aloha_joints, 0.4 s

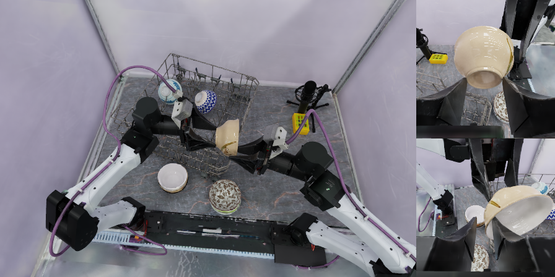R joints 47 46 49 -2 -28 0, 147 -28 351, 26 96 1, 96 -26 1, 26. L joints -25 63 52 15 65 -4, 206 38 341, 0 -100 2, -100 1 3, 57. Camera -161 27 940, 51 4 -86, 9 -100 1
[-0.429, 1.104, 0.905, 0.254, 1.143, -0.076, 0.67, 0.812, 0.800, 0.850, -0.037, -0.481, 0.002, 0.30]

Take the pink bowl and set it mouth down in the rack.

[-0.335, 1.016, 1.011, -0.144, 1.151, 0.106, 0.19, 0.772, 0.734, 0.880, -0.258, -0.529, -0.076, 0.30]
